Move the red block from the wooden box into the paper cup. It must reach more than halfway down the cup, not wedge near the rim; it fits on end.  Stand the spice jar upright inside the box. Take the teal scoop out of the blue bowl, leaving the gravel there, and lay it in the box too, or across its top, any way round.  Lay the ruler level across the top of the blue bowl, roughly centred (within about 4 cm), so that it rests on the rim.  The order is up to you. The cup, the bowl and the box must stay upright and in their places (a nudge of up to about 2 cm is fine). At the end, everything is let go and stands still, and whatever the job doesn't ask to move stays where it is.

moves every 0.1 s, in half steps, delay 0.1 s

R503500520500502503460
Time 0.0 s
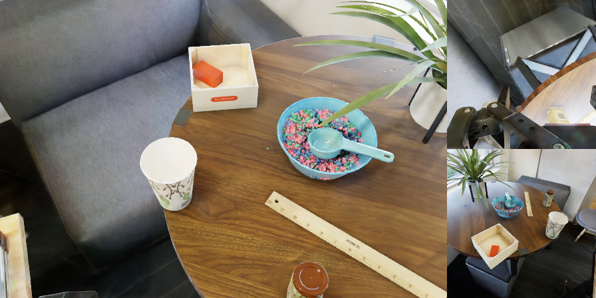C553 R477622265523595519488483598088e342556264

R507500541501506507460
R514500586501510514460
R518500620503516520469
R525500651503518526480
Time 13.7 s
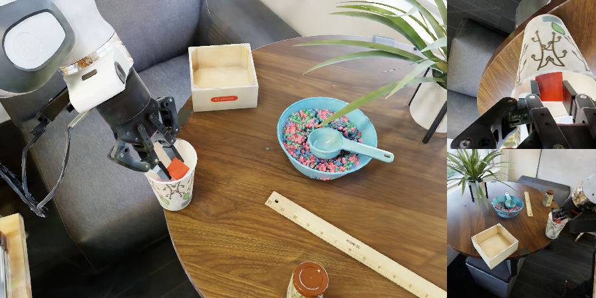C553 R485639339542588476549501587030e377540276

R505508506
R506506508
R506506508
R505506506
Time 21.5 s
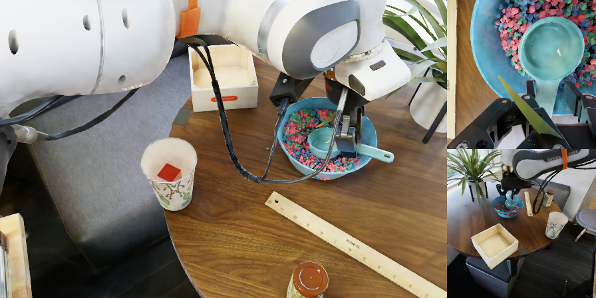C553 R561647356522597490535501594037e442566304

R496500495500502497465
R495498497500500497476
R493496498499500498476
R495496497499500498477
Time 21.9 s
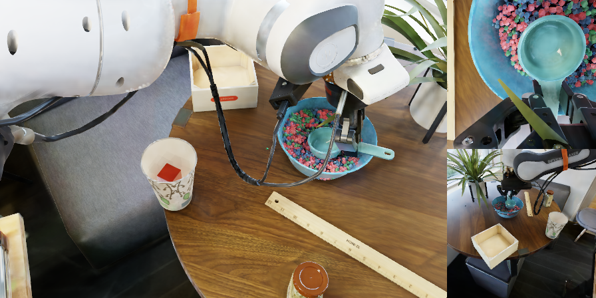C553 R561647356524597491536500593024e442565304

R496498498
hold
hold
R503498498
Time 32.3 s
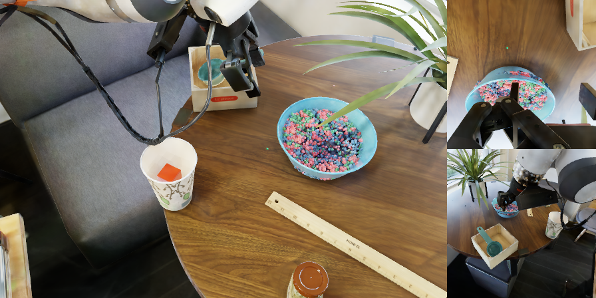C553 R521631377540592498518495598069e411545297

R503502319508530529500
R504502321508530529500
R505502325509532528500
R508502329509532528500
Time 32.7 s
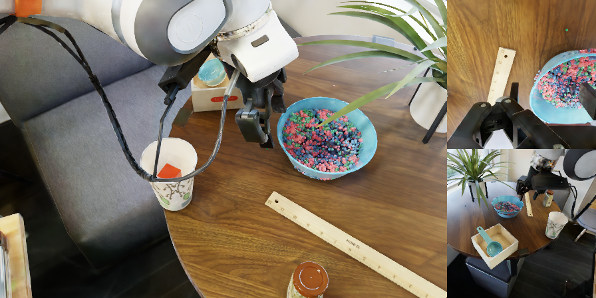C553 R526630349528596495535494593069e408543290

R507504331511532530500
R510504335511532530500
R514500336512530529500
R518496348511530527500
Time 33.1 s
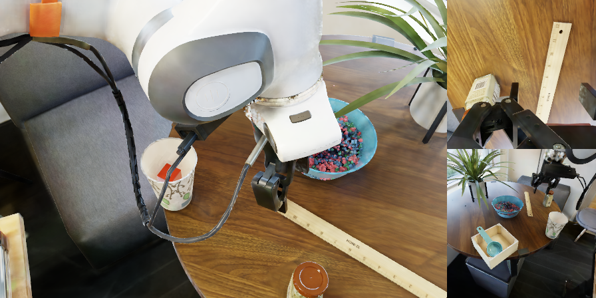C553 R530631321515599495552496585069e408542285

R521496359511528527500
R520500393510522523500
R522504421508516519500
R516506462507510515500
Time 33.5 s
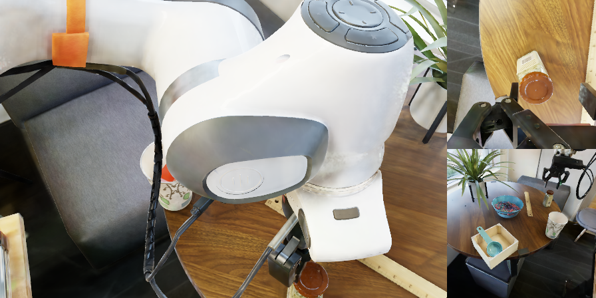C553 R532629298505600498564499576069e411543282

R511506491506504511500
R505506506505500509500
R500504510503498508500
R499504508505498506500
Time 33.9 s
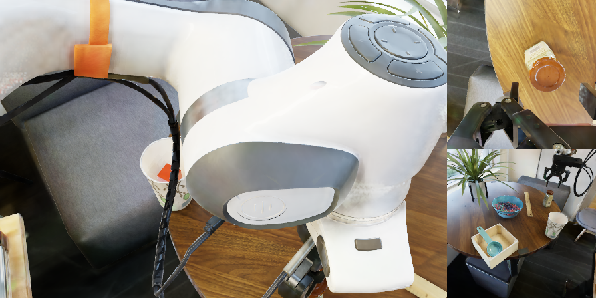C553 R534630294502600498567500574069e414544282

R499502508505498506500
R501502507504500505500
R502502503
hold
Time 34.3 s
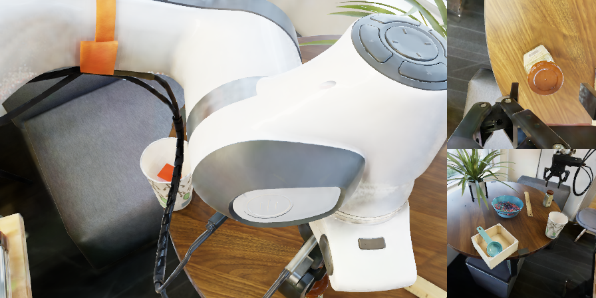C553 R533630295500600500567500574069e415544282

hold
hold
hold
hold
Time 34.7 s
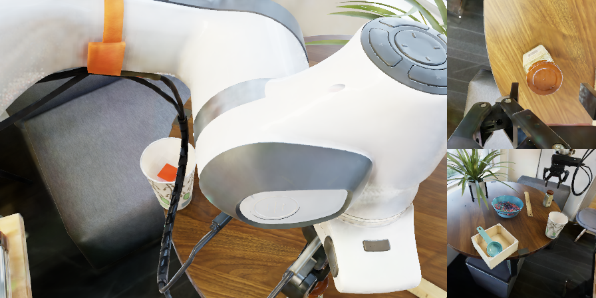C553 R534630295500600500567500574069e416544282

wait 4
R497516500
R497530500500504500500
R497540500
R498540501500506500500
R503538500500506497500
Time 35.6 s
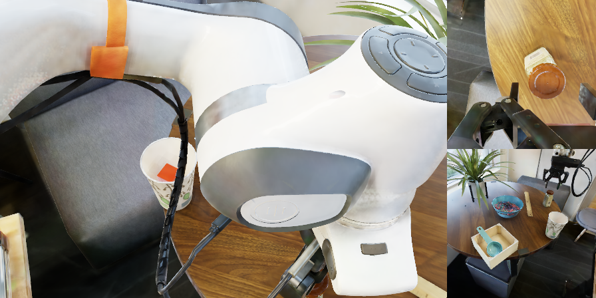C553 R533633295498600500567502574069e416545283

R506534501501506494500
R506532501501506494500
R504532502501504494500
R504526502501504494500
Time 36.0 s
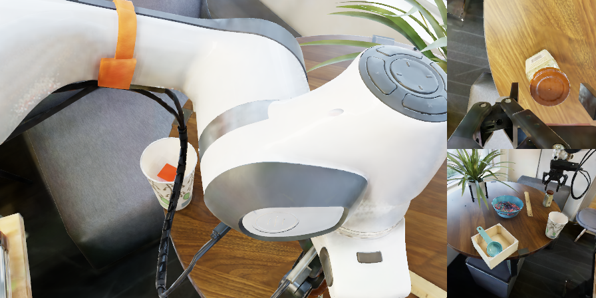C553 R533636295497600500567502574069e417545283

R504526502501504494500
R504526502501504494500
R504524502501504494500
R504520502501504494500
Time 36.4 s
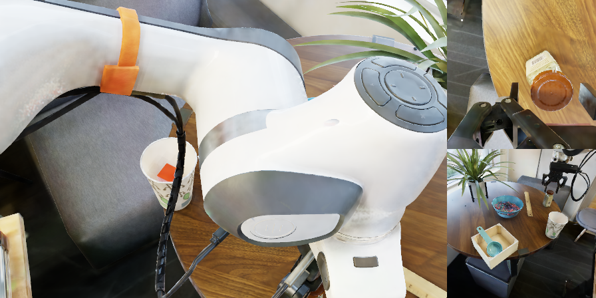C553 R533639295497600500567502574069e418545283

R504516502501504494500
R506512501501504494500
R507510502501504494500
R504510502499504496460
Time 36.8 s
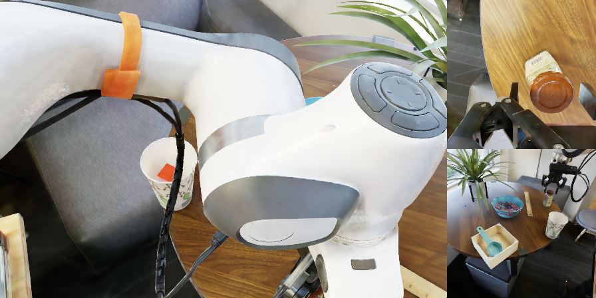C553 R533640295498600500568501574069e418545283

R501506502500504497460
R498502501499502498460
R498500501500500500460
R496498501500500500460
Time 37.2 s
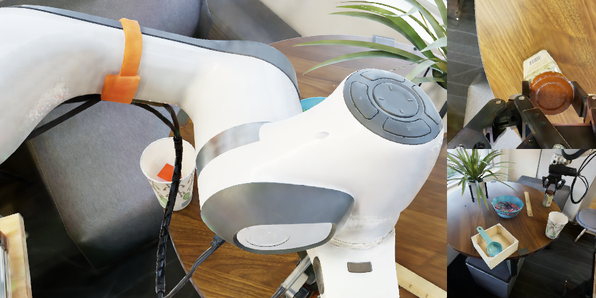C553 R534641295500600500569500572047e418545283

R497498500500500500460
R497498500500500500460
hold
hold
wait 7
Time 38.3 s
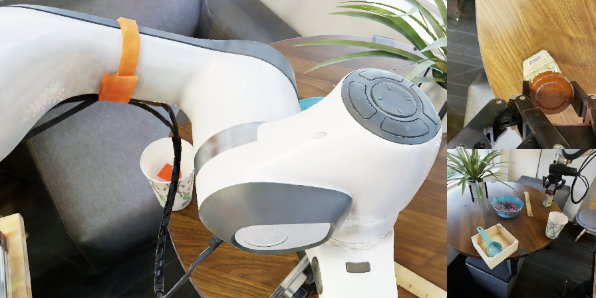C553 R534641295500600500569500572046e417545283

hold
R500482500
R500464500
R498440514
R494418525498498501490
R484418571498492501490
R475426611497488502490
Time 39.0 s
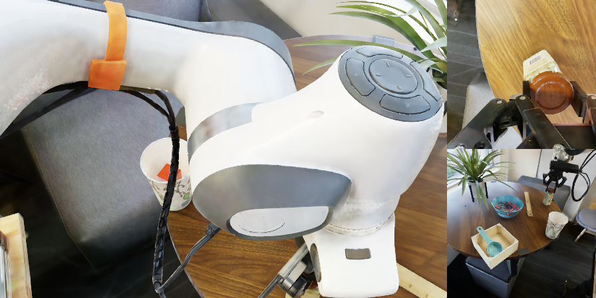C553 R533635298501600501569499573046e415544283

R470438643497486502490
R467448656495486504490
R470452656495486504490
R474452651492486503490
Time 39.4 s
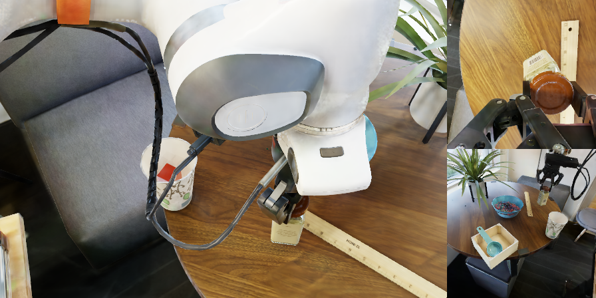C553 R527627320501600503563497577046e412543285

R477452648492486503490
R482452649494486502490
R485456652494486502490
R488458652494486502490
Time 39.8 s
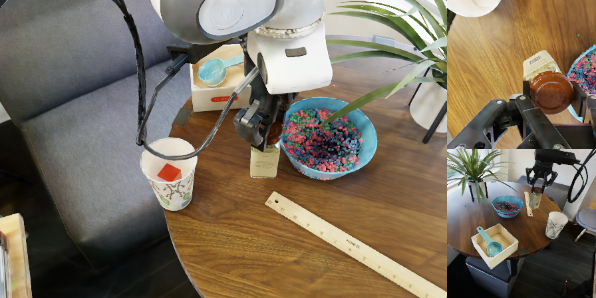C553 R520620345501600503557497582046e412544290

R490462655492486503490
R491466660492486503490
R493480663492486503490
R495494665493486501490
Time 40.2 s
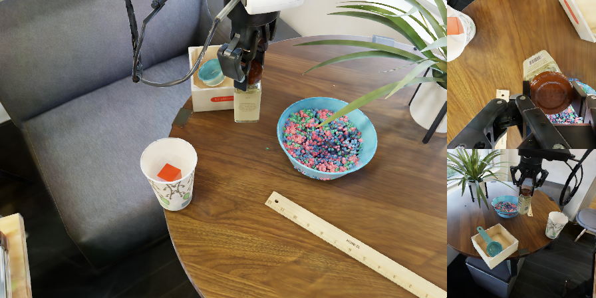C553 R514615370500600503550497586046e416547297

R497516655493486501490
R498534646494488502490
R506540615494490502490
R512538587494494502490
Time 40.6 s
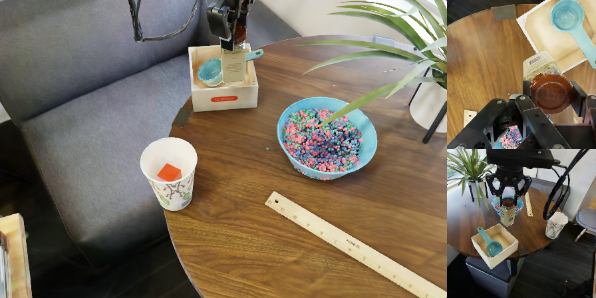C553 R509617393500600502543498590046e422553308

R520522548494496502490
R522506521
R519494505
R517490499
